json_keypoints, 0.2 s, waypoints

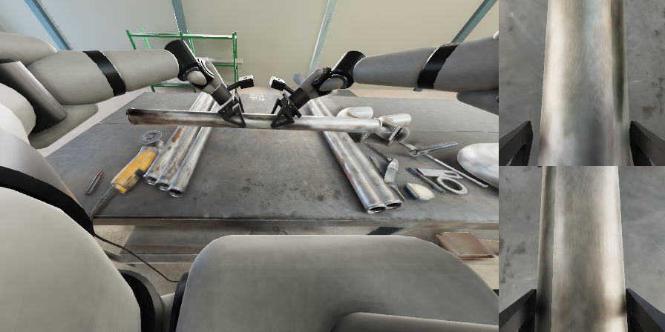R 549 -38 206, -2 67 -74, 100 1 -1, 56. L 550 77 209, 1 -61 -79, -100 -3 0, 64. Base. Camera 64 59 462, 70 -2 -72, 0 -100 2
{"right": {"points": [551.2, -118.1, 294.9, 510.8, -38.3, 206.2, 587.1, -37.4, 205.1]}, "left": {"points": [548.1, 149.6, 304.5, 507.8, 75.5, 209.4, 591.8, 77.9, 209.0]}, "base": [0.0, 0.0, 0.000]}

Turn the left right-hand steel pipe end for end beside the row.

{"right": {"points": [550.9, -118.2, 296.9, 531.4, -38.1, 207.9, 566.6, -37.7, 207.5]}, "left": {"points": [546.4, 147.5, 304.6, 530.2, 74.2, 209.4, 565.3, 75.3, 209.1]}, "base": [0.0, 0.0, -0.001]}
